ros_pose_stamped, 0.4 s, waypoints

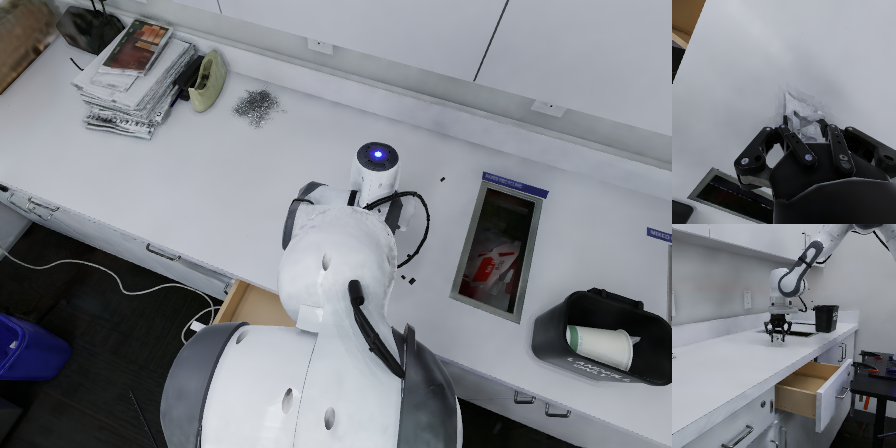R 596 90 22, 1 0 -100, 79 61 1, 53. Camera 220 33 867, 41 15 -90, 33 -95 -1
pose: {position: {x: 0.5960, y: 0.0897, z: 0.0218}, orientation: {x: 0.439, y: 0.899, z: 0.002, w: 0.005}}
gripper: {position: 0.0531}

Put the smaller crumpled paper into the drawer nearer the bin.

pose: {position: {x: 0.5776, y: 0.0917, z: 0.0437}, orientation: {x: 0.428, y: 0.904, z: 0.000, w: 0.001}}
gripper: {position: 0.0133}
